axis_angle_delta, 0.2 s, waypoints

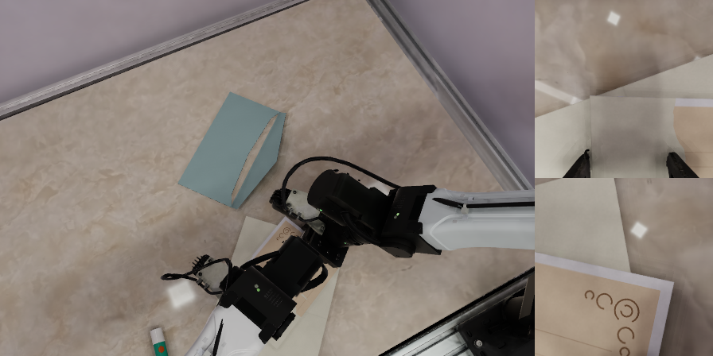R 276 -148 17, 29 40 -87, 60 -79 -16, 28. L 218 -12 17, 16 4 -99, 45 -89 4, 55. Camera 147 1 766, 32 -17 -93, -45 -90 1

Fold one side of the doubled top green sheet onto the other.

right position: -0.8 -0.1 -0.8; rotation: -0.01 1.00 0.00 2.6; gripper: 2.8
left position: 1.3 -2.2 3.6; rotation: -0.87 -0.46 0.18 5.6; gripper: 5.5
